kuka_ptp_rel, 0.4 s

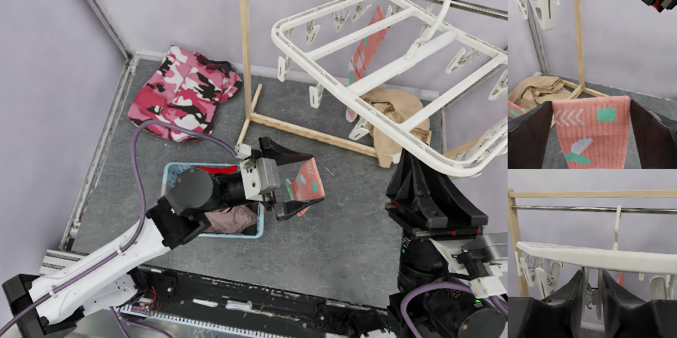R joints 22 54 58 28 8 -6, 311 -202 505, 83 20 52, 22 -97 1, 17. L joints -44 84 71 23 25 -4, 285 -80 394, 33 -93 17, -94 -34 0, 74. Camera 149 0 858, 28 5 -96, 17 -99 0

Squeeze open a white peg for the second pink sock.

R: GRIP(3.6)
L: PTP_REL {A1 -0.08, A2 -0.06, A3 -0.04, A4 -0.02, A5 -0.07, A6 0.01}
L: GRIP(63.4)
